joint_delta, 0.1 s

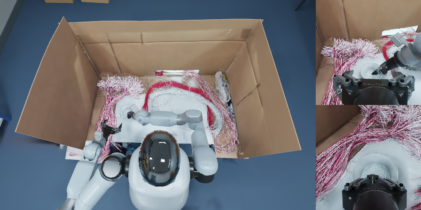R joints -5 88 -67 77 96 -21 38, 428 273 39, 35 49 -79, 64 -75 -18, 3. L joints 133 -52 -71 -137 -45 17 9, 305 319 229, 79 -22 -56, -28 -96 -1, 101. Camera -17 3 1393, 36 1 -93, 3 -100 0

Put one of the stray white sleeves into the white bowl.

R500500500500500500500497
